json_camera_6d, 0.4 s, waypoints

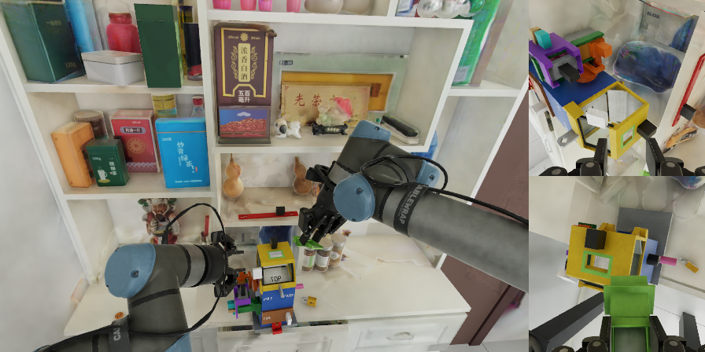R 115 164 725, -38 84 40, 86 15 49, 34. L -61 205 681, 44 22 87, -12 -95 29, 36. Camera 817, 3 -87 -50
{"right": {"position": [0.115, 0.164, 0.725], "rotation": [-0.349, -0.528, 0.774, 0.858, 0.151, 0.490], "gripper": 0.034}, "left": {"position": [-0.061, 0.205, 0.681], "rotation": [-0.892, 0.228, 0.389, -0.115, -0.949, 0.293], "gripper": 0.036}}

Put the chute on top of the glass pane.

{"right": {"position": [0.051, 0.183, 0.719], "rotation": [-0.154, -0.306, 0.939, 0.976, 0.100, 0.193], "gripper": 0.000}, "left": {"position": [-0.061, 0.205, 0.681], "rotation": [-0.892, 0.228, 0.390, -0.115, -0.949, 0.292], "gripper": 0.036}}
